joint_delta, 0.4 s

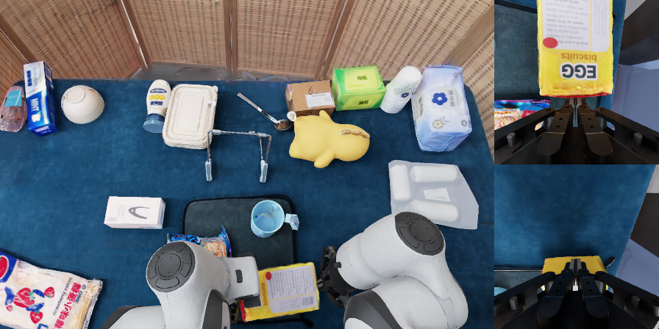R joints -104 30 96 -166 -36 144 61, 284 -179 66, -19 19 -96, -96 -23 14, 1. L joints -12 -7 -36 -167 -59 159 39, 237 13 66, -9 -25 -96, -96 -24 15, 1. Camera 235 -4 841, 38 3 -93, 10 -99 1

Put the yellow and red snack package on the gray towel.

R537502461501489517507499 L495523499509478520520499
